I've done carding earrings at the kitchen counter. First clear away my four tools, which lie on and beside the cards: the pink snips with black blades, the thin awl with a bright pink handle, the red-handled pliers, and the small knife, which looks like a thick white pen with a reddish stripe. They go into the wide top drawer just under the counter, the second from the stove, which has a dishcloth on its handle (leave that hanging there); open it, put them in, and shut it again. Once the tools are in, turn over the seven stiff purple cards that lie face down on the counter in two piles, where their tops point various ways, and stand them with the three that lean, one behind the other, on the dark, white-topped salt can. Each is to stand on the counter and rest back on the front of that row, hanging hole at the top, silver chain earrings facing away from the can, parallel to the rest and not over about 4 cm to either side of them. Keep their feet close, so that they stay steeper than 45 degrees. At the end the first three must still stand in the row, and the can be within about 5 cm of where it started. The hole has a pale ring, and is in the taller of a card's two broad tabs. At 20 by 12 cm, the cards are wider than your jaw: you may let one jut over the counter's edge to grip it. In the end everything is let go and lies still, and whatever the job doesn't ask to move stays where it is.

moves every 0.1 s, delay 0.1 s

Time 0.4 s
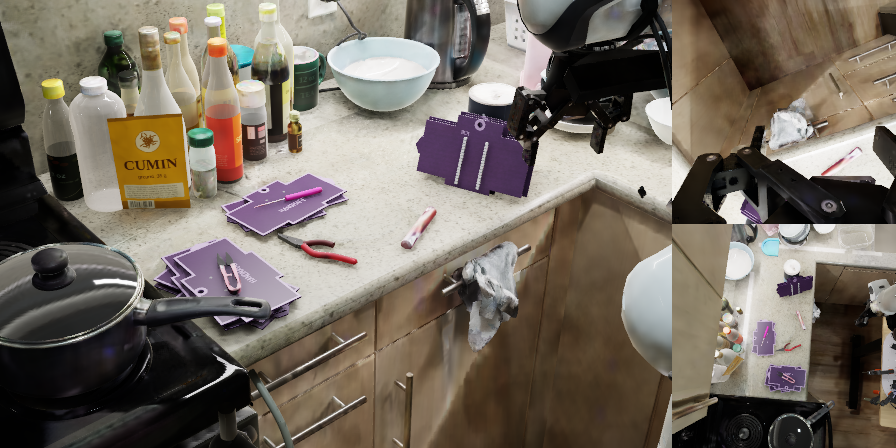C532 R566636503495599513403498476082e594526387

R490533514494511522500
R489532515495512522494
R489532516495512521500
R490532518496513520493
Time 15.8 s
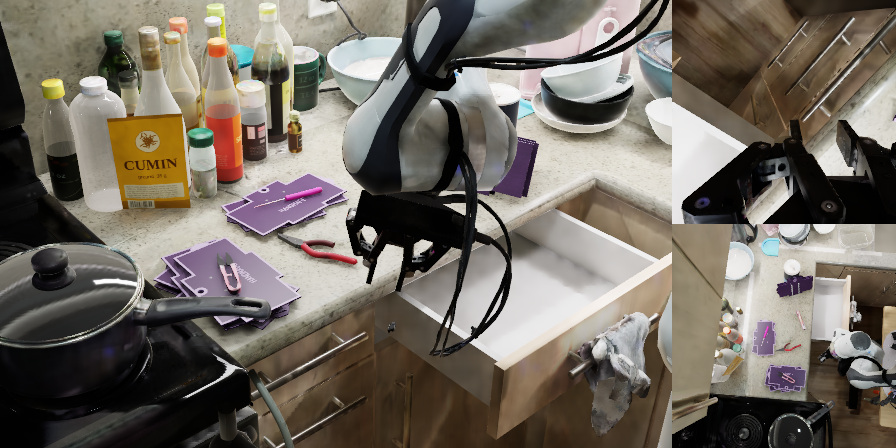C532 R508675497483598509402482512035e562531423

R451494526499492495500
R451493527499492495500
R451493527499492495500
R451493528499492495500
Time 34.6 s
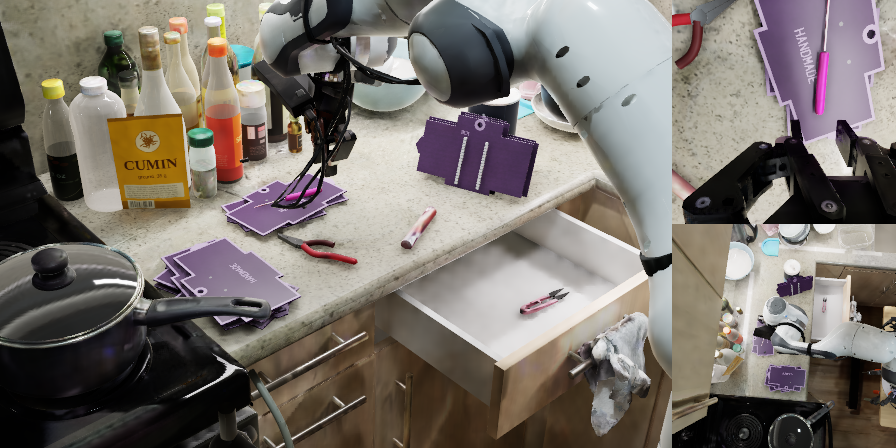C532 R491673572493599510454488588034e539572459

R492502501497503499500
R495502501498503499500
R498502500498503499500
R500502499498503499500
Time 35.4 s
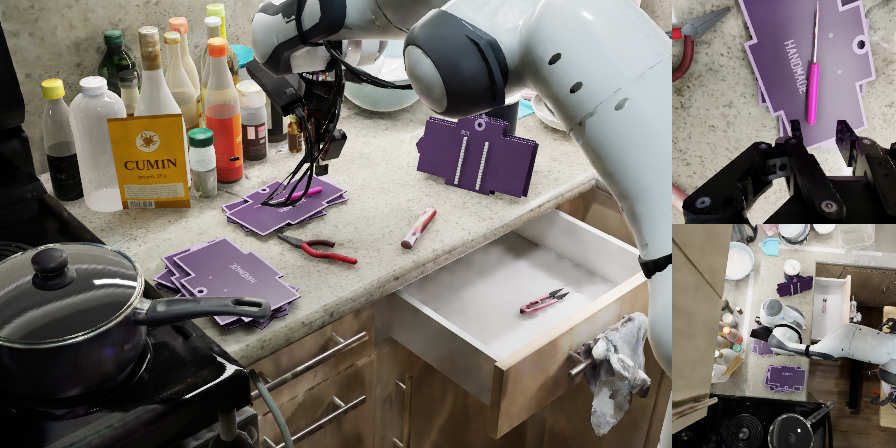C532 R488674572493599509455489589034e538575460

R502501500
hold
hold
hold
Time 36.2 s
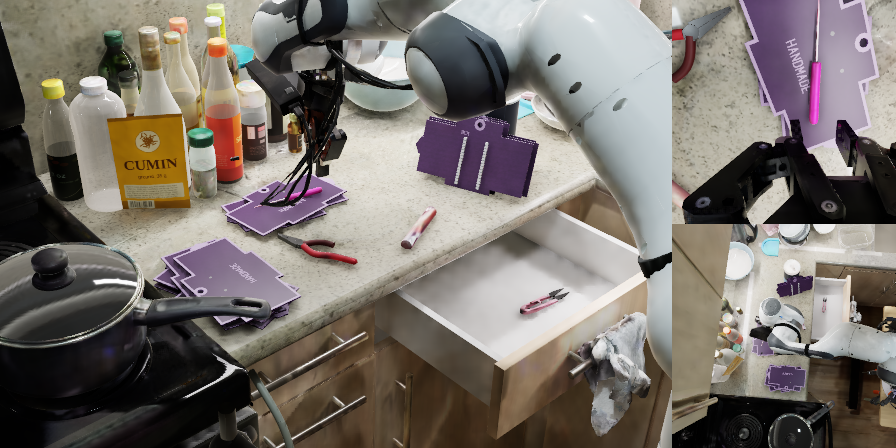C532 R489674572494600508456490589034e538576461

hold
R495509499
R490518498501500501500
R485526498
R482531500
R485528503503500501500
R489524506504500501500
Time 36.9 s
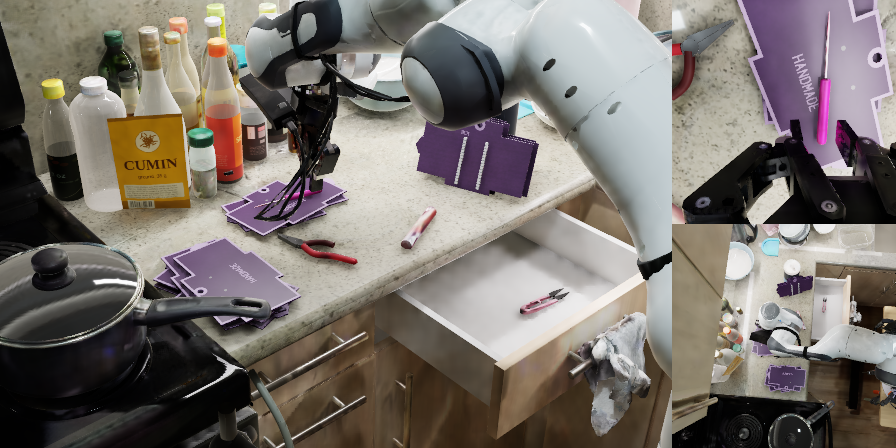C532 R485682570494600506456492589034e537579462

R492516507504501501500
R494510507503501501500
R495504506
R495502505
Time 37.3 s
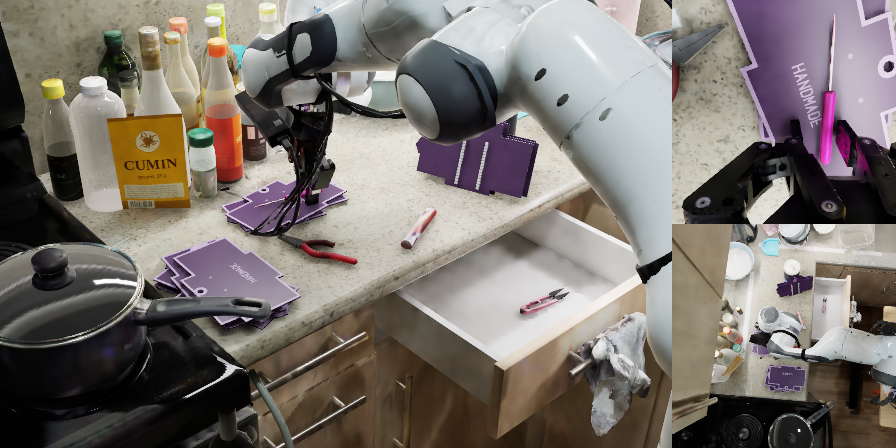C532 R484686571494600507456491589034e536583462

R496501505
R497502504
R497502504502500501467
R497503504502500501467
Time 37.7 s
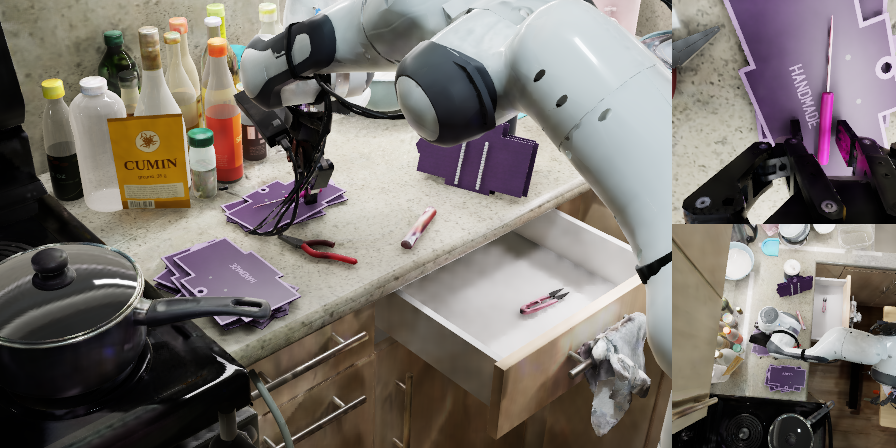C532 R484686571494600508456491589030e536583462

R497503504502500501471
R498503503501500501481
R498502502501500501491
R499502502501500501492
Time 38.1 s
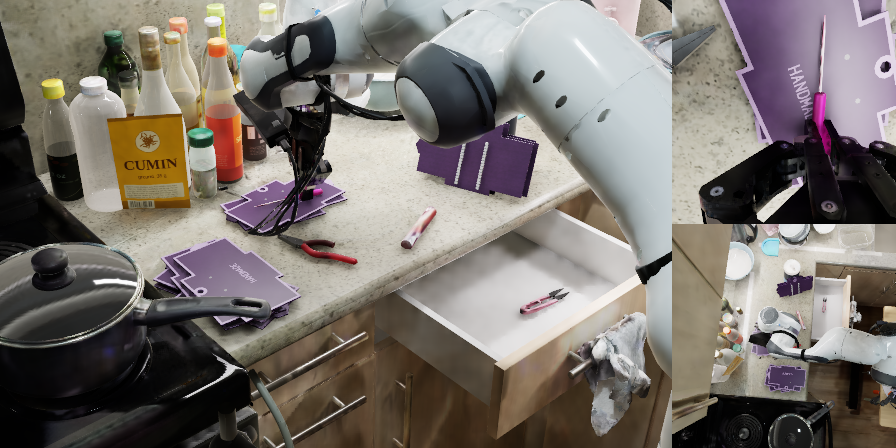C532 R483686571494599509456490589009e536583462

R500479499501500501492
R503456496500500501492
R503457495
R504464492
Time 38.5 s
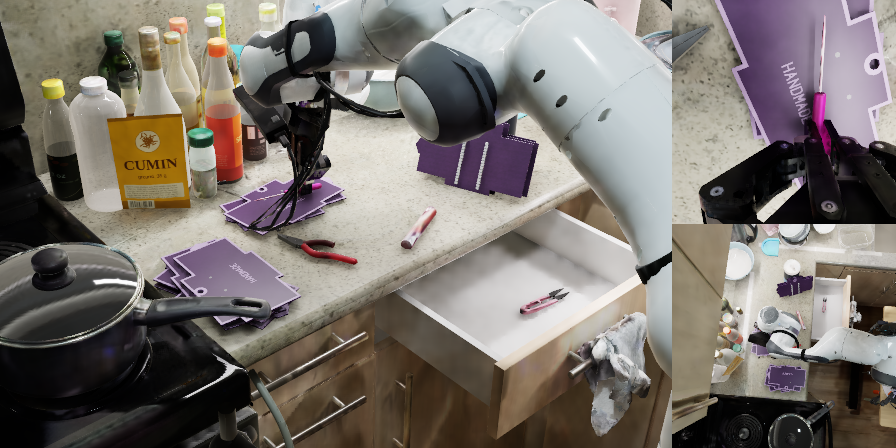C532 R483681574492599511456486589009e536582462

R506478488
R507490486497500498492
R508496486497500498492
R508496486497500498492
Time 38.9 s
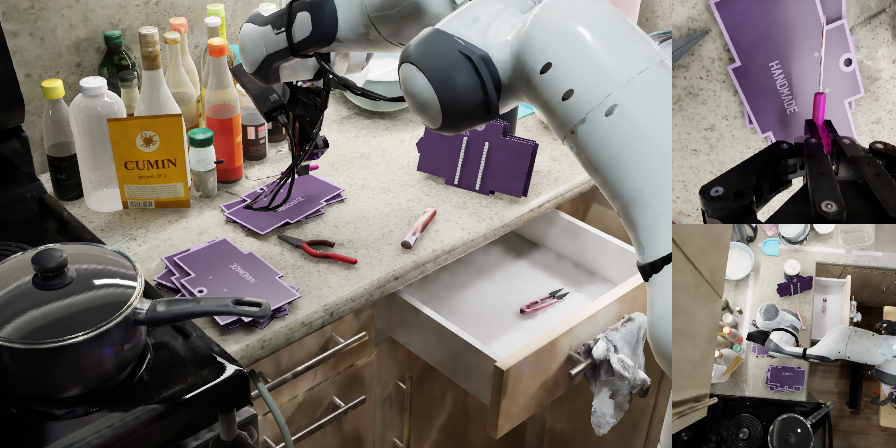C532 R482676574492599512456486589009e537579461

R507495488
R506494491
R504495494
R502498497
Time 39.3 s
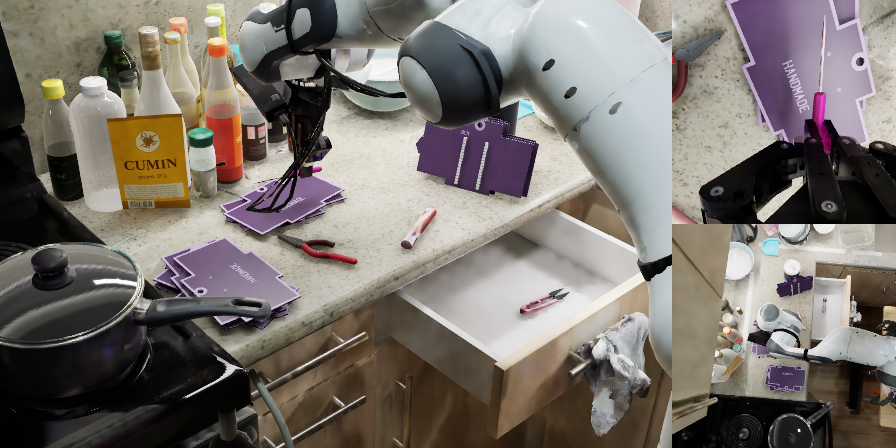C532 R484675571493599509457489589009e537577460

hold
R500503501
R499503502
R499502503
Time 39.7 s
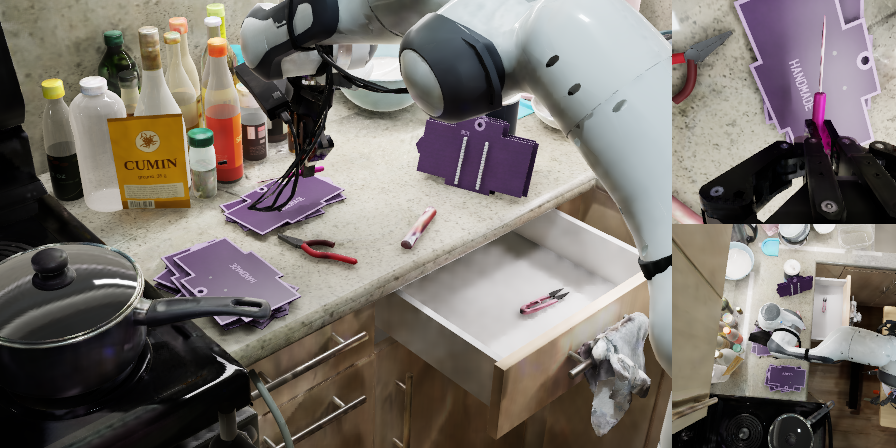C532 R484675570493599509457489590009e537575459

R498501503
R498501503
R498501503
R499501504
R499501504
R499501504
R512502499
R525502495500498500492
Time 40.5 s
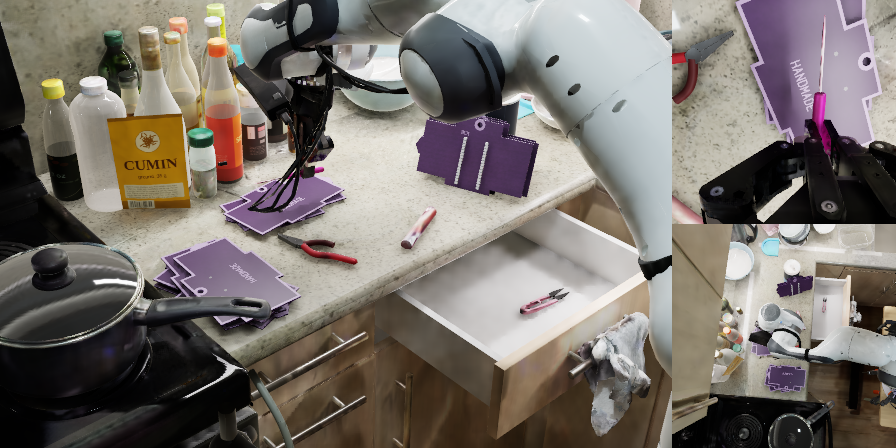C532 R484675570493599509456489589009e537575459

R538503489
R545501483499498500492
R548497478
R547495474498498501492
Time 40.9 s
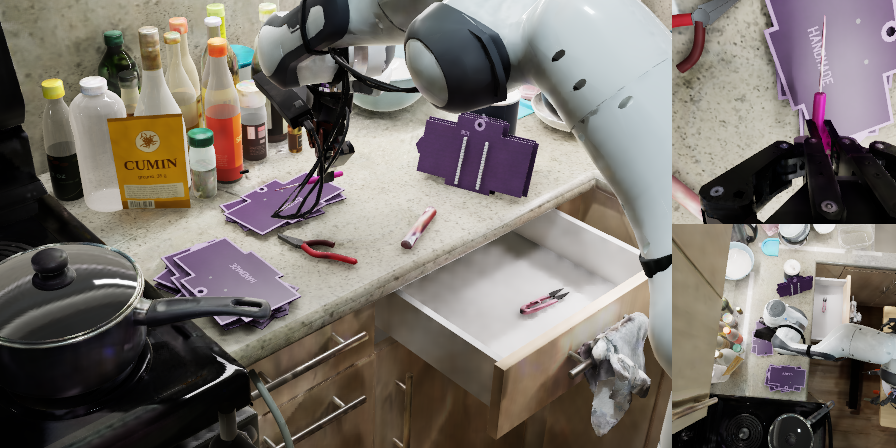C532 R496678570495599509454490588009e539571458

R547494472498498501492
R546495471498498501492
R546495471498498501492
R545496471498498501492
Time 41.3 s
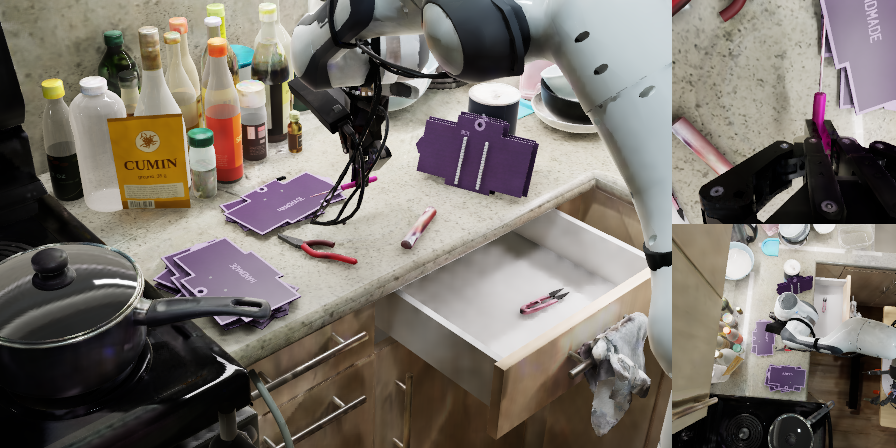C532 R509678565497600508452492587009e543563456

R545496472499498502492
R545496473499498502492
R545496473499498502492
R545495473499498502492
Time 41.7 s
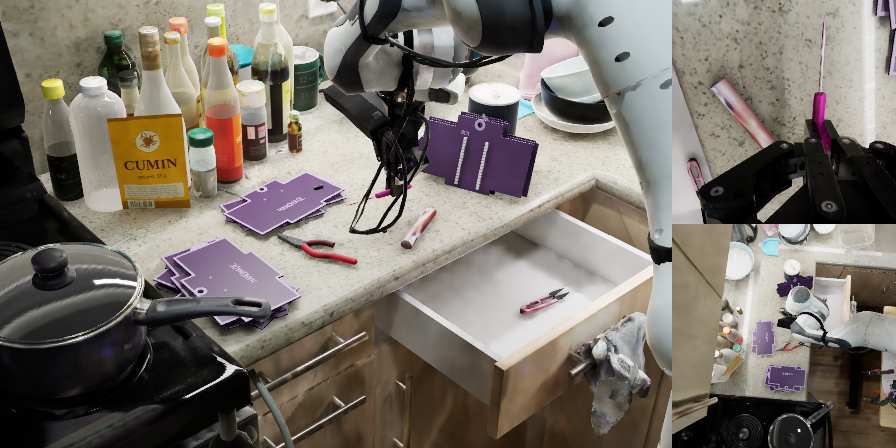C532 R523678560497600506449493586009e547556454

R544495474499498501492
R543495474
R543495475499498501492
R543495475500497501492
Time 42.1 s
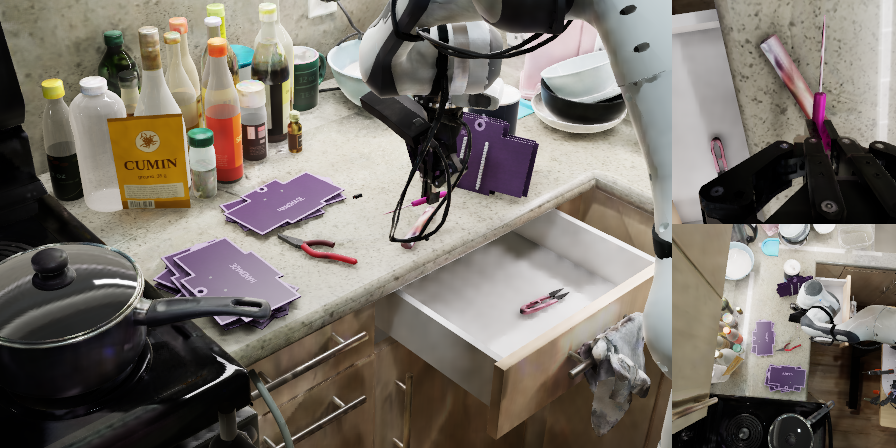C532 R536679555498600505448495585009e552551452

R543495476500497501492
R543495476
R543495476500498501492
R543495477500498501492
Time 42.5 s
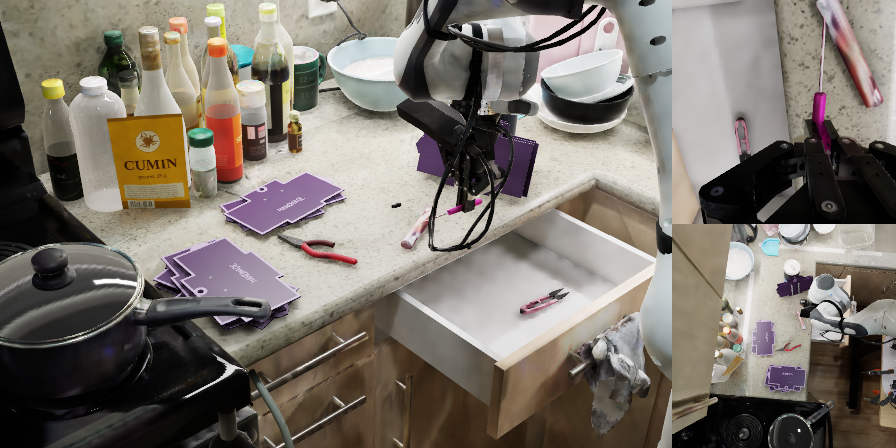C532 R549680550498600504445496584009e557547450

R543495477500497501492
R543495478
R543495478500497501492
R543495478
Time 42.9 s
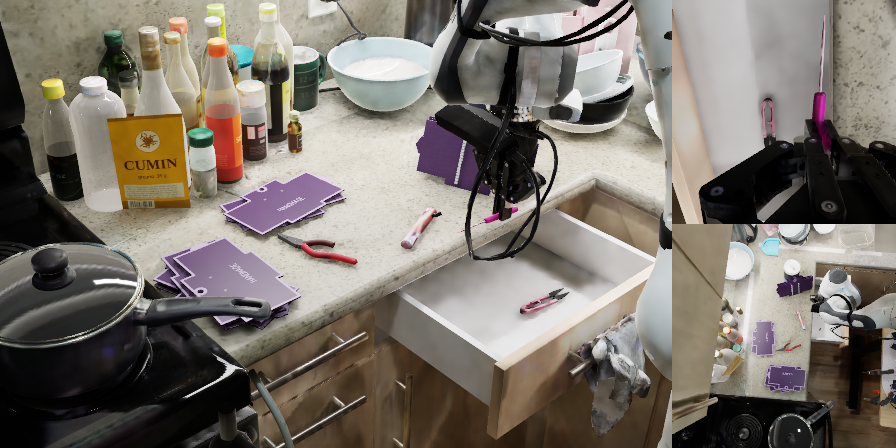C532 R563680545499600502443497582009e561544448

R540496479500498501492
R538497480500498500492
R533500482500497500492
R530502484501497500492
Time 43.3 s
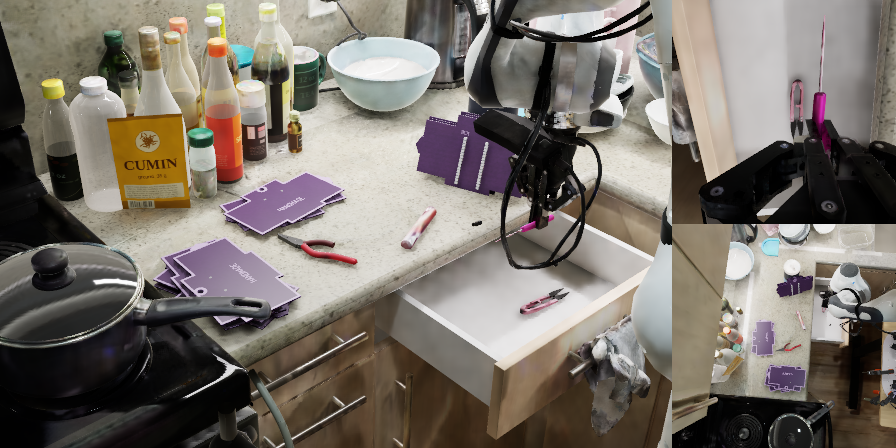C532 R575681540499600501442499581009e565542448

R527508486501497500492
R526514487
R518523490501498500492
R510533494500498500492
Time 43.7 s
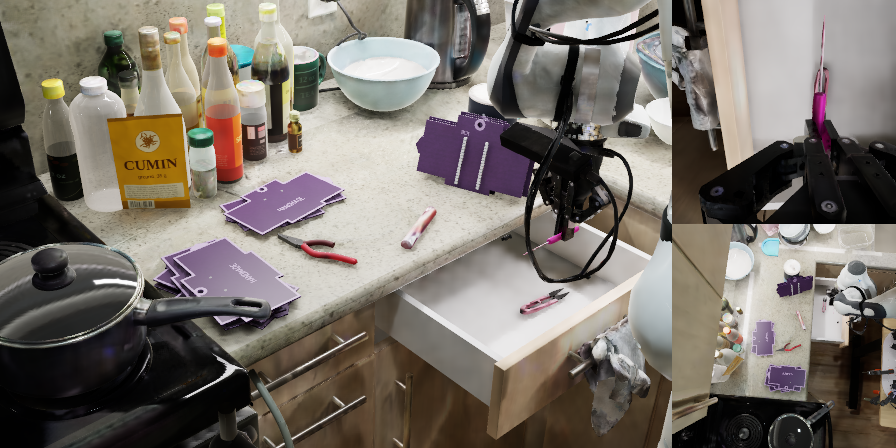C532 R583684536500600500439500579009e567543449

R502542499500497500492
R497548502
R497549505
R498548507
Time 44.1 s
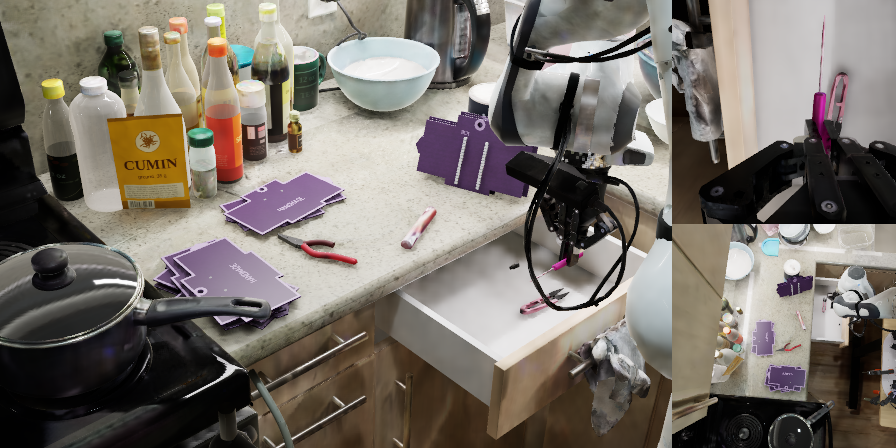C532 R583696533500600499437501578009e566548454

R500544509
R500539510
R500532510
R500527510
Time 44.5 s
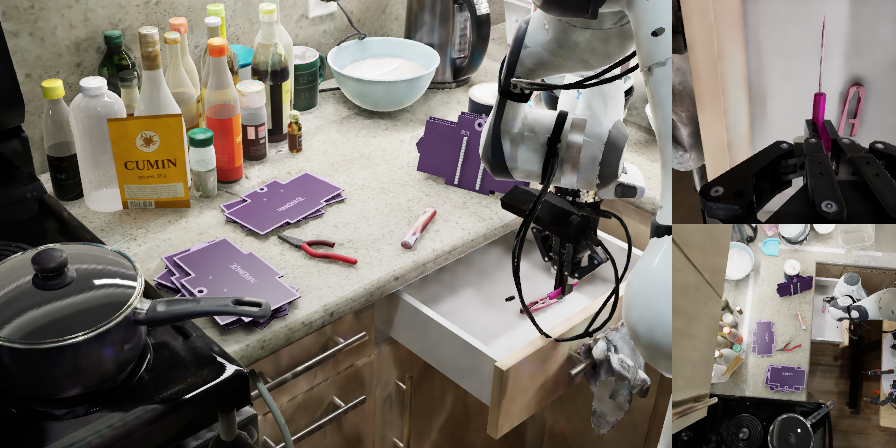C532 R583708533501600499437502577009e565555461

R499522509e509516515
R499518508
R499515508
R500513507
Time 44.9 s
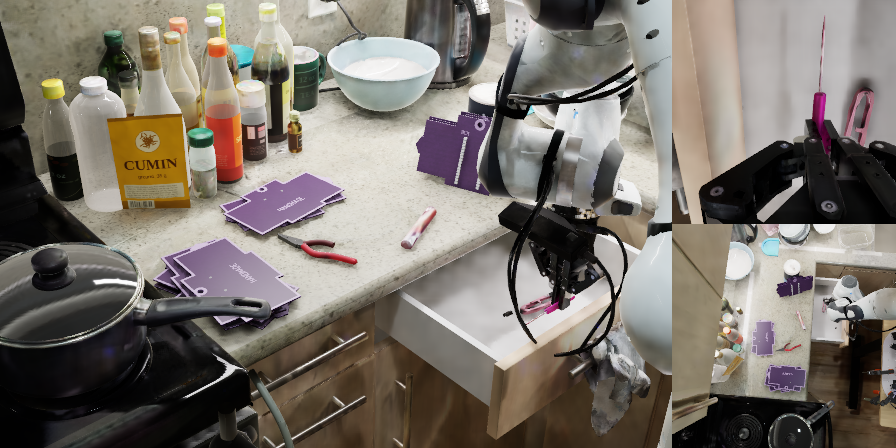C532 R583714534501600499437501578009e566559464

R499511507
R499511507
R499511507
R499510506
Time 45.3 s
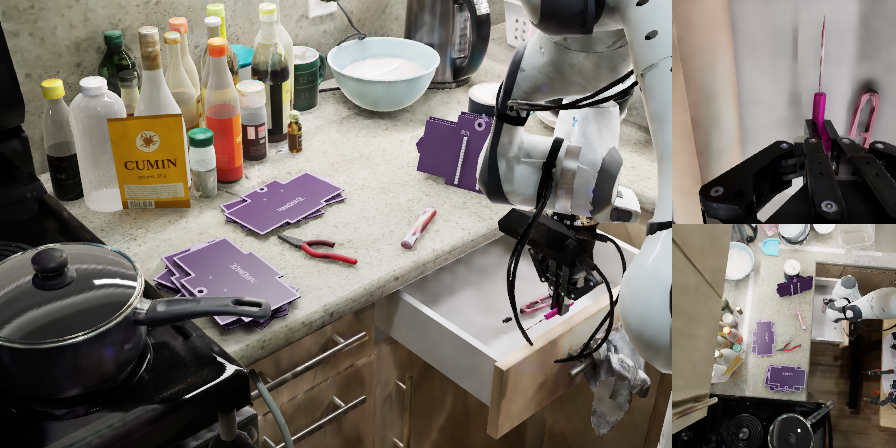C532 R583717534501600499437501578009e567561466

R499507506
R499505506
R499503506
R499502506
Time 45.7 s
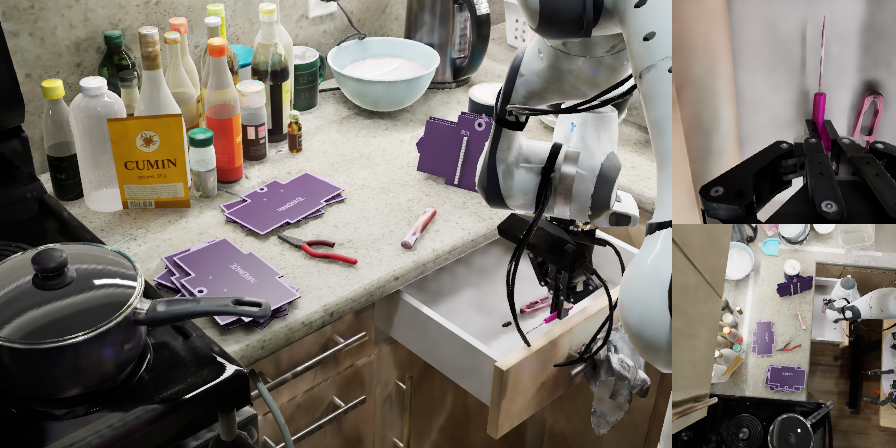C532 R583718534501600499437502577009e567562467

R499502506
R499502505
R500501503
hold
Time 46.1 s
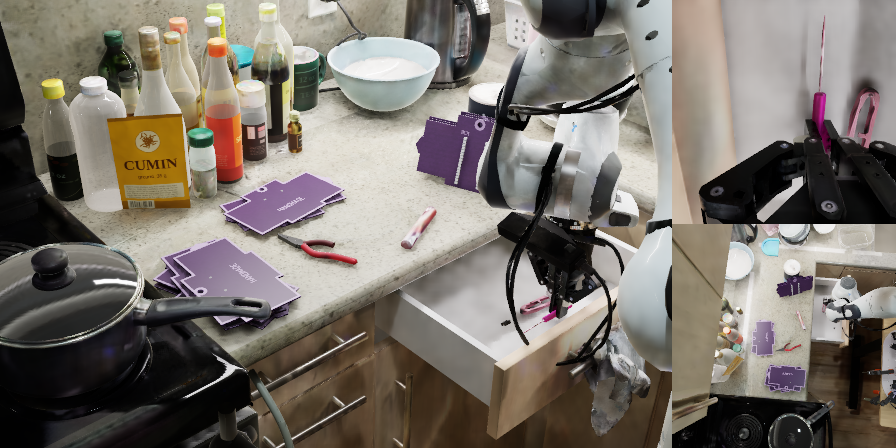C532 R583718536500600500437500578009e568562467

hold
hold
hold
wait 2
R500499499500500499515
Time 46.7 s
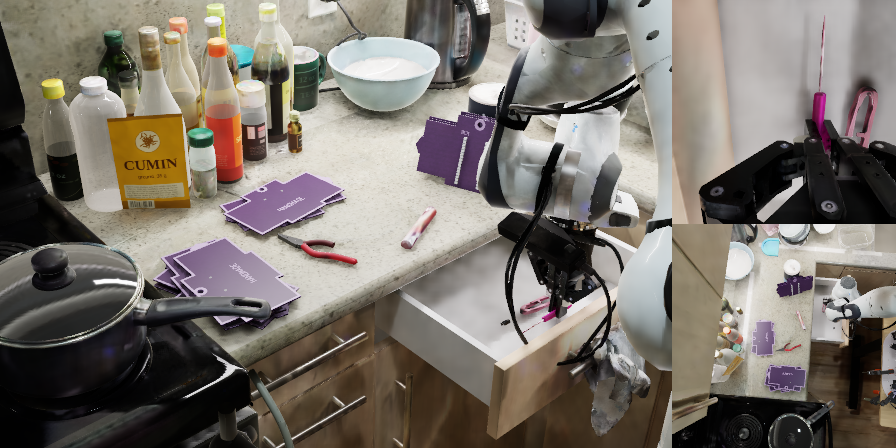C532 R583719536500600500437500578009e568563467

R500499499500500499515
R500499499500500499514
R500499499500500500512
R500475499
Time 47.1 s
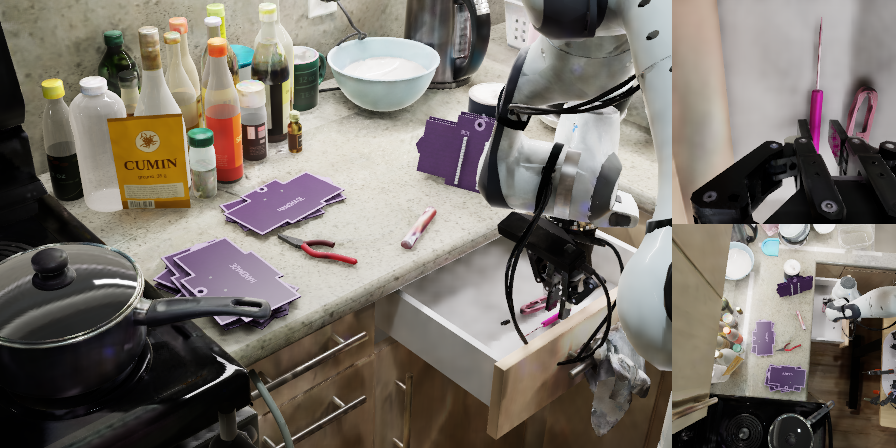C532 R583719536500600500437500578024e568562467

R500452499
R500430498500504500500
R498416492498508500500
R496411486497512501500
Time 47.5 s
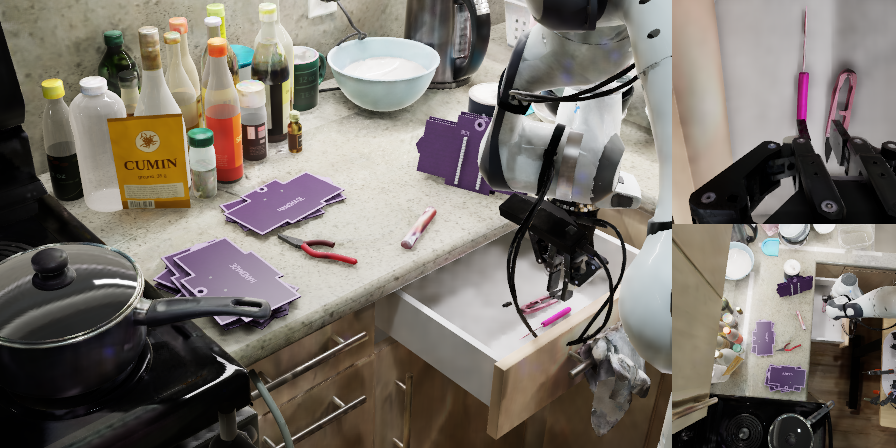C532 R584706540501600503438498579024e567556461

R495413482497514501500
R488428479496515501500
R481441478496516501500
R474460479496516500500
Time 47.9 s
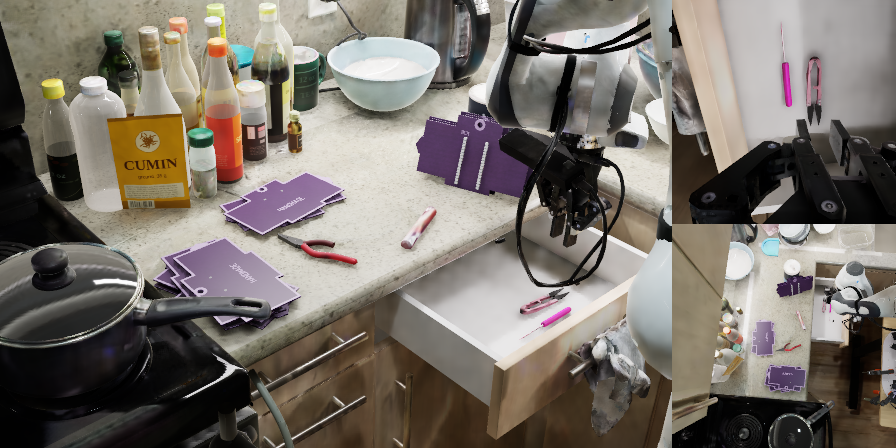C532 R581683540499600503449497586024e566544450

R471474480497516499500
R466486482497516499507
R464493483497516499507
R462496485497516499508
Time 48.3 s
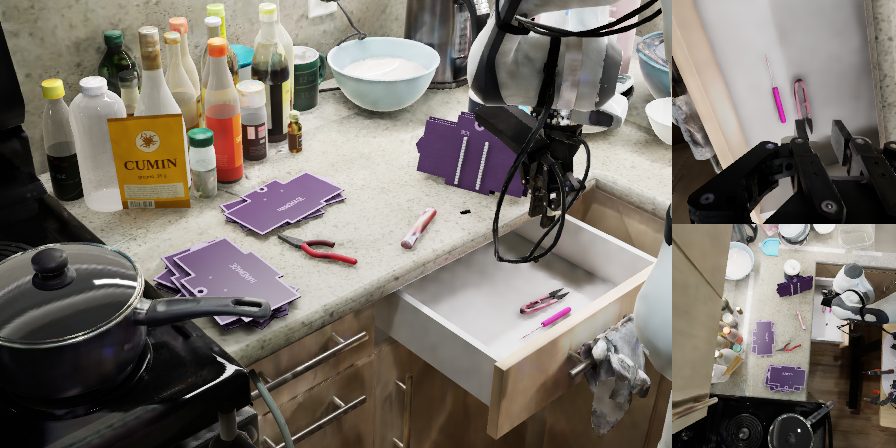C532 R569678539499600503462497592032e565540444

R461496486497516499500
R461496487497516499506
R461497489497516498500
R461497491497516498507
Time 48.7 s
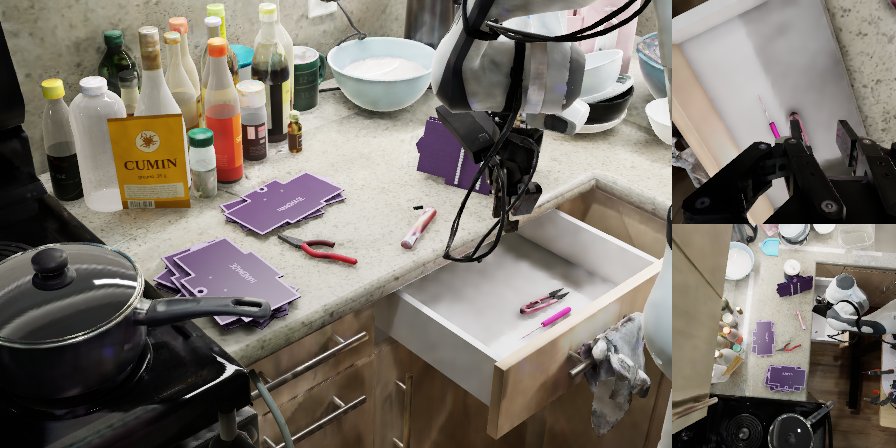C532 R555678536499600503476497597038e560540442

R460497493497516498500
R461498496497516498506
R461500497497516498500
R461501498497516498506
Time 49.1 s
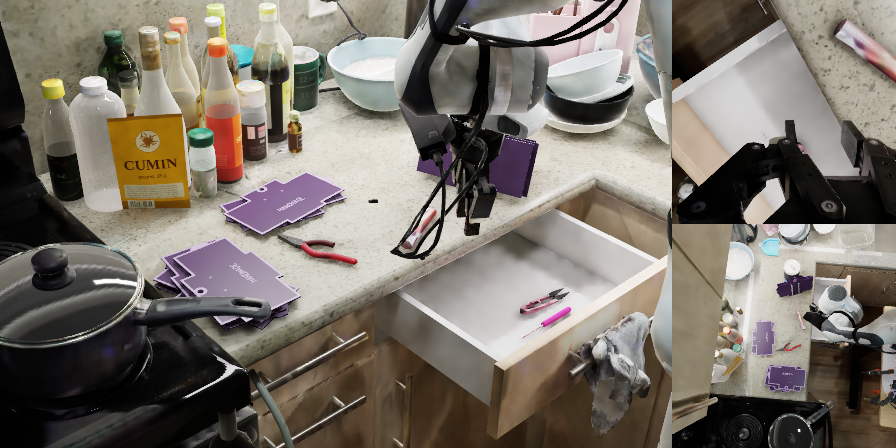C532 R541677535498600503489497599045e556541440

R460502498497517498500
R458502498497517498507
R457503499497517498500
R456503499497517498505
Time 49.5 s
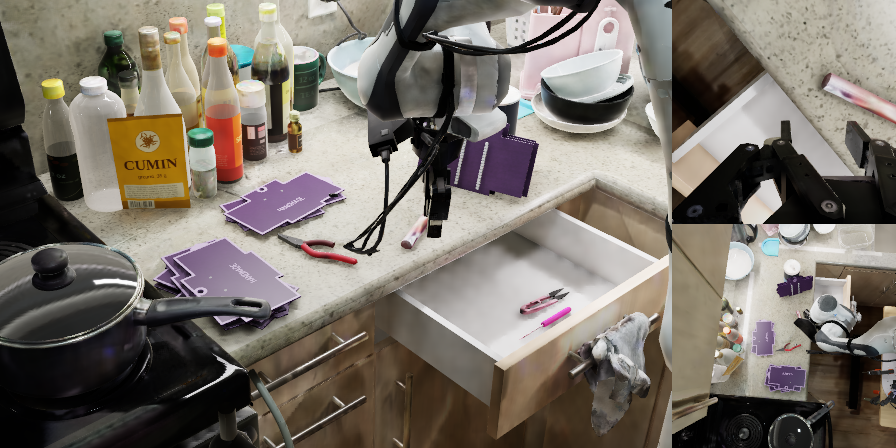C532 R528677534499600502504498600052e551543439

R456503499497517498500
R456503499498517499505
R456503499498517499500
R470502500498513499500
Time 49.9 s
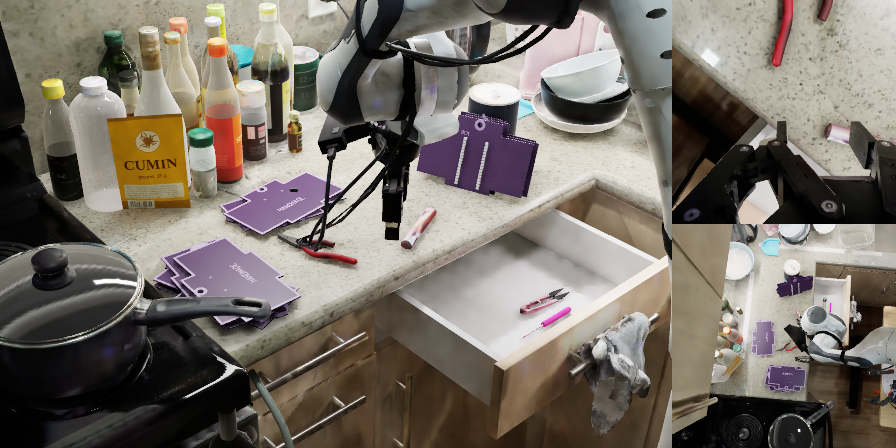C532 R514678534499600502518498598058e545546439

R473502500497512498500
R476502500497511498500
R476501500497511499500
R482501500498509499500
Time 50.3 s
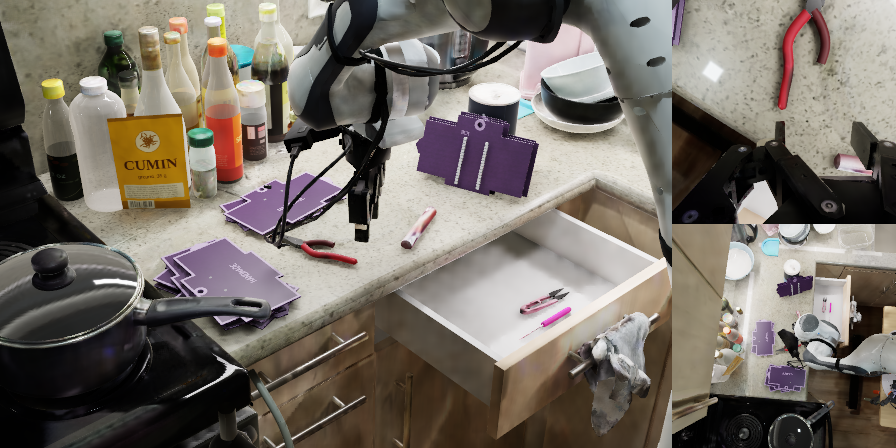C532 R506678533499600502526498596058e541548439

R484501499498508499507
R486501499498508499507
R487500499497508499505
R488500498497507498500
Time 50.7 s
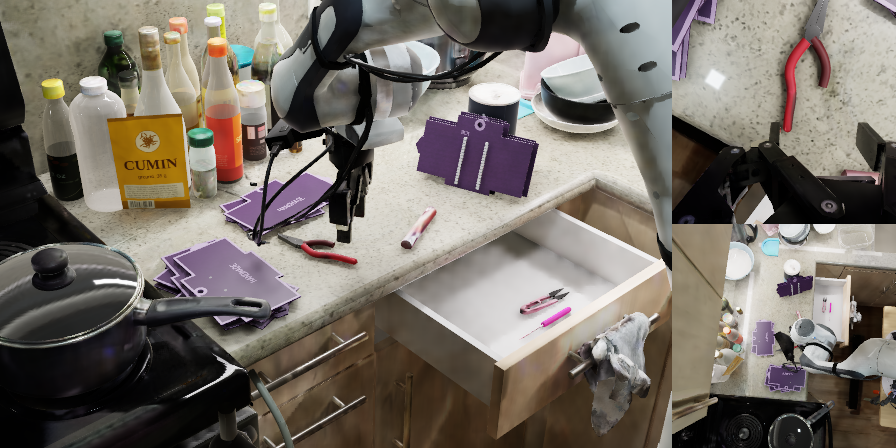C532 R501679534499600502531498595065e539550439

R489500498497507498500
R490500499498506498500
R490500499498506499500
R491500499498506499500
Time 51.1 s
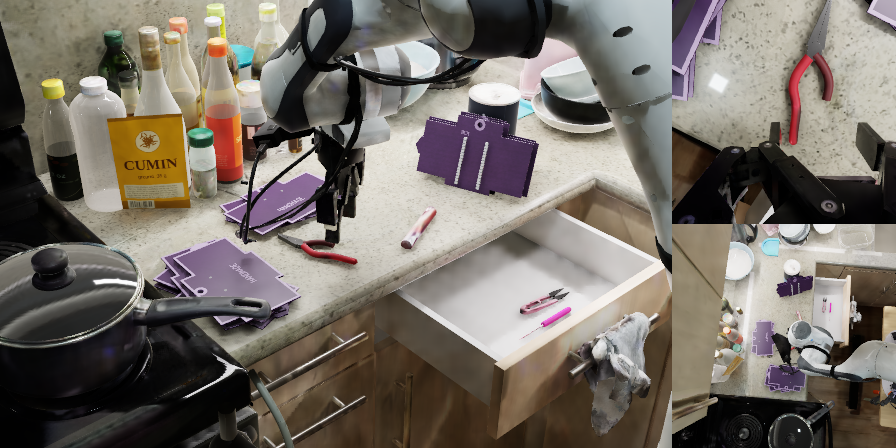C532 R497679534499600502534498594065e537551439

R495500498498505499500
R497500498497504498500
R499500498497504498500
R500499498498504499500
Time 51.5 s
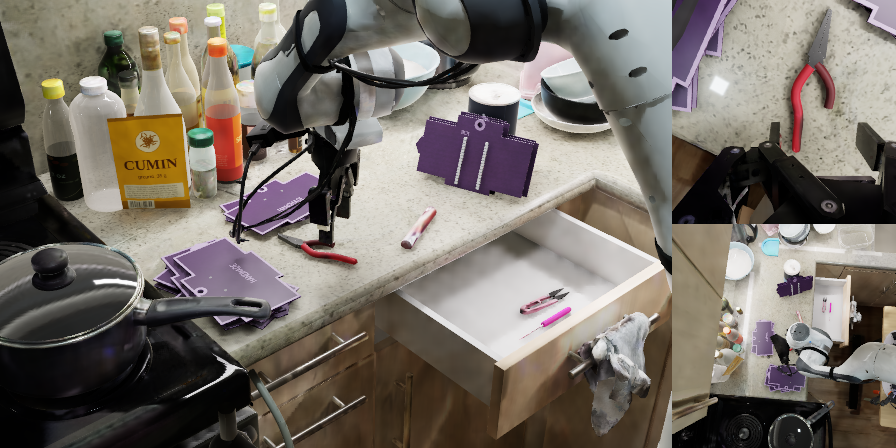C532 R496679534499600502536499593065e537552439

R501499499498503499500
R501499498498503499500
R501499499498503499500
hold
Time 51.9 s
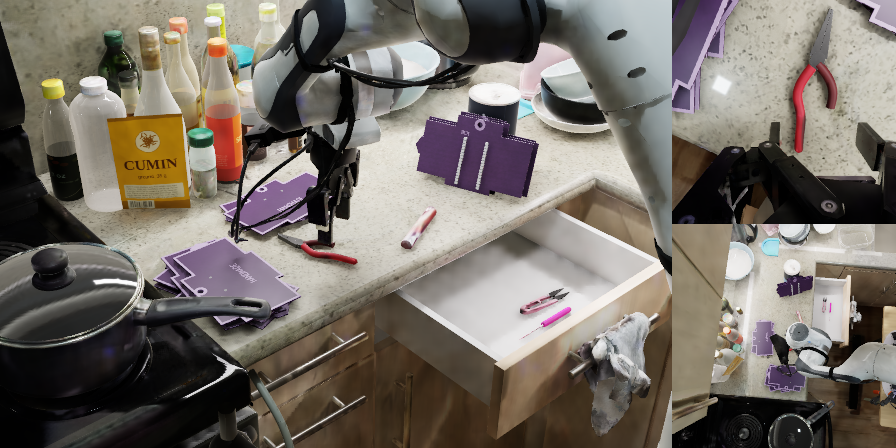C532 R495679533500600500538500593065e536552439

hold
hold
hold
hold
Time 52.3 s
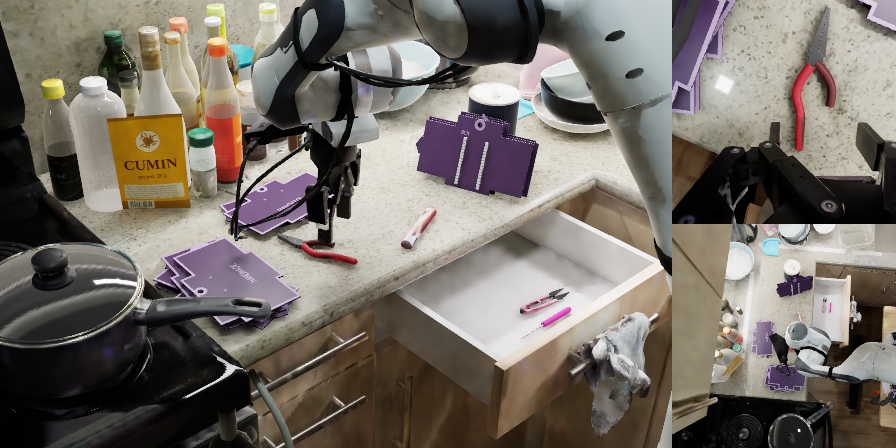C532 R496679533500600500539500592065e536553439

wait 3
R494507502
R489514505
R484521507
R480526509
R484527507
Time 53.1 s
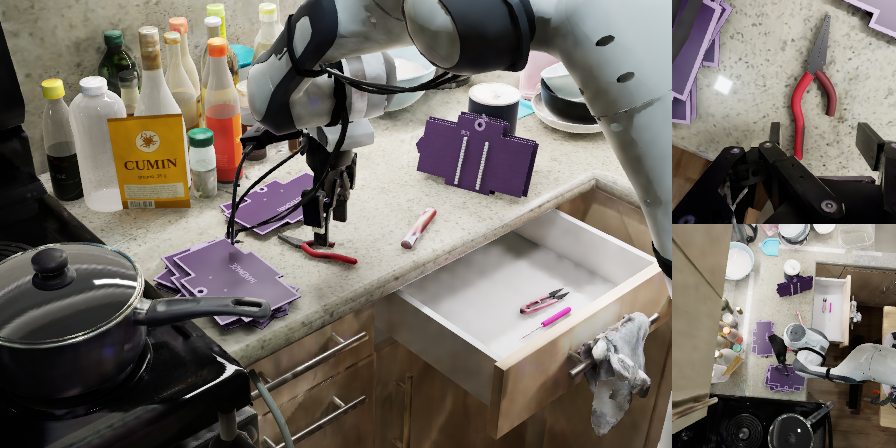C532 R493683534501600500539500592065e534556440

R489525506
R494519505
R496512505
R496506505
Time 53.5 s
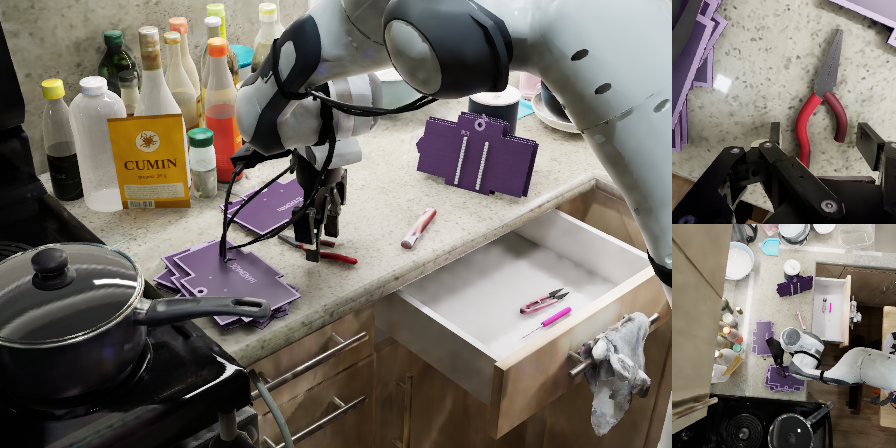C532 R491689535503600499539500592065e531560442

R496503504
R496501503501500502490
R496500503501500502490
R496500502501500502493
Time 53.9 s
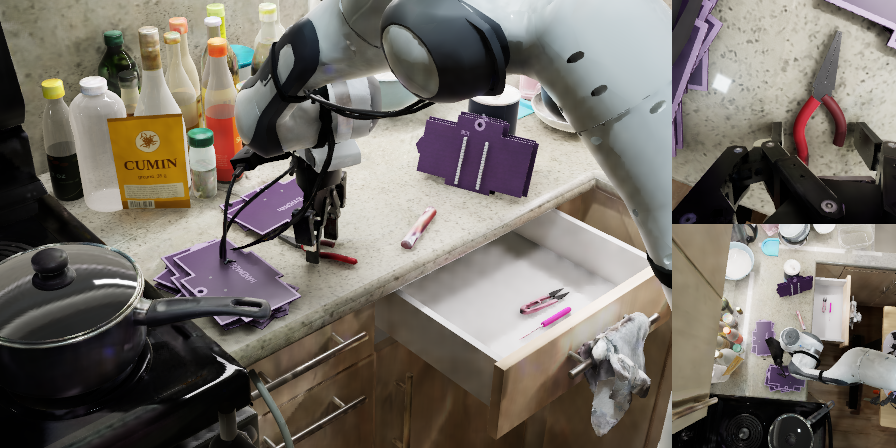C532 R491689535502600500539499592054e530561443

R497501502
R497502502500500502460
R497503502500500502460
R497503502500500502460
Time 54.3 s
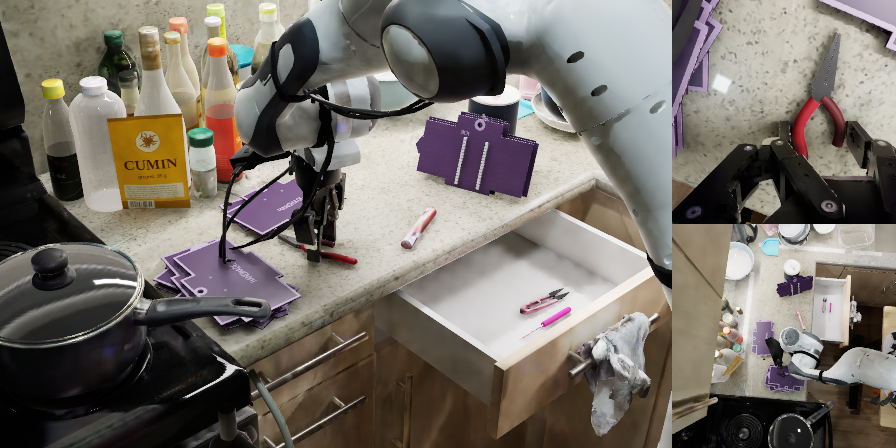C532 R491689536502600500539500592044e530561443

R498503501501500502460
R498503501501500502460
R499503501501500502460
R499479501
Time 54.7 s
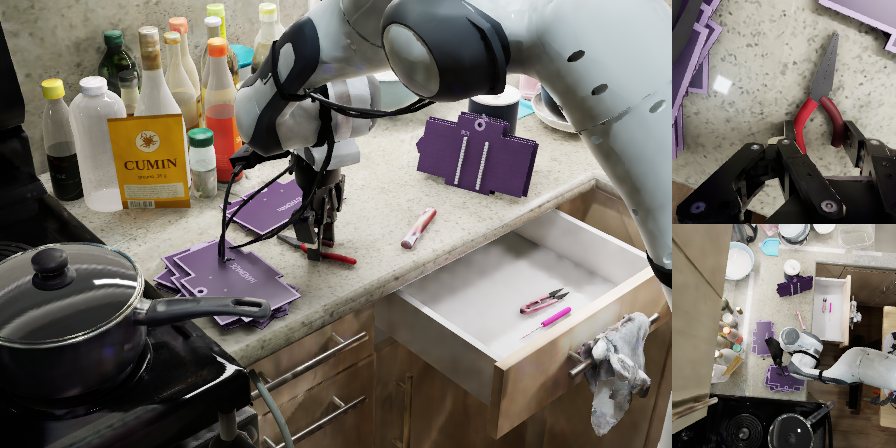C532 R490689536501600500539500592043e531561443

R499456500
R500457499
R502463497
R506476494
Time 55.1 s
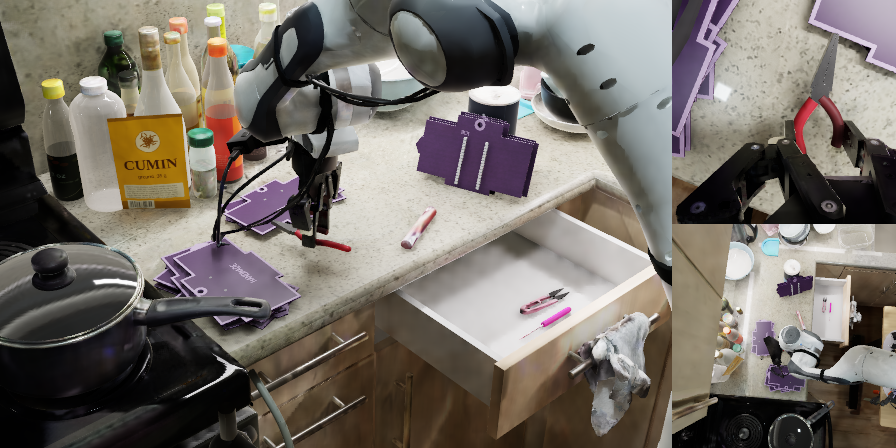C532 R488682538498600502539499592043e532559442

R509487493498500497490
R511492492498500496490
R509493493499500497490
R506494495
